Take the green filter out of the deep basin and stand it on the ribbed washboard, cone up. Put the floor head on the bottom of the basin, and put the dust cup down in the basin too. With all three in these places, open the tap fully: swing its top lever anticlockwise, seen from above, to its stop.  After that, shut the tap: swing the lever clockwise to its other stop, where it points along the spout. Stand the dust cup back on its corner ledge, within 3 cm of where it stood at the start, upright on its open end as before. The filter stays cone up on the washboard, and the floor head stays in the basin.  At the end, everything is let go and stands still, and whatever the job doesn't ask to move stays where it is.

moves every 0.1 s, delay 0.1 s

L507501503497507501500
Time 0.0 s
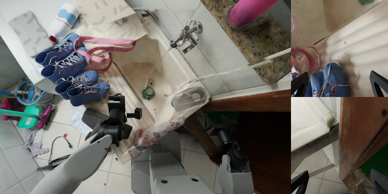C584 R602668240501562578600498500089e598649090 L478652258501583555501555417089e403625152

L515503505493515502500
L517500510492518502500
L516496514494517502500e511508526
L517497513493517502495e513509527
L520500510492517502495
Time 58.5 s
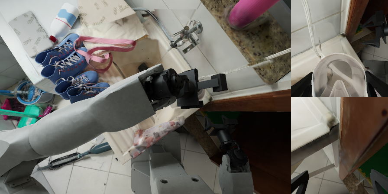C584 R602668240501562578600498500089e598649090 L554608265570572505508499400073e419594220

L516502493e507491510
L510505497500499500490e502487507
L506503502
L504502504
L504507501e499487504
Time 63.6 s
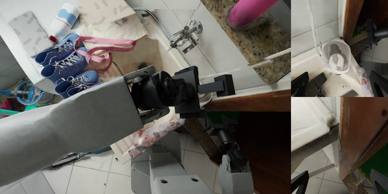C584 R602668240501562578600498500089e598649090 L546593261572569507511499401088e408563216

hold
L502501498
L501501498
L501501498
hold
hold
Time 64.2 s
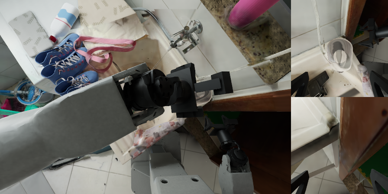C584 R602668240501562578600498500089e598649090 L544591261571569509512501401088e406562214

hold
hold
hold
hold
hold
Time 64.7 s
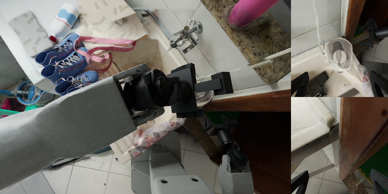C584 R602668240501562578600498500089e598649090 L544592261571569509512501401088e406562214

hold
hold
hold
hold
hold
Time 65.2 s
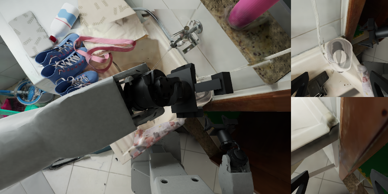C584 R602668240501562578600498500089e598649090 L544592261571569509512501401088e406562214

hold
hold
hold
hold
hold
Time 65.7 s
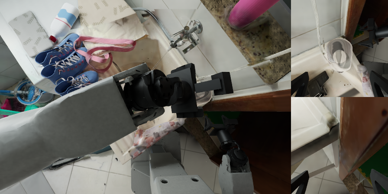C584 R602668240501562578600498500089e598649090 L544592261571569509512501401088e406562214

done
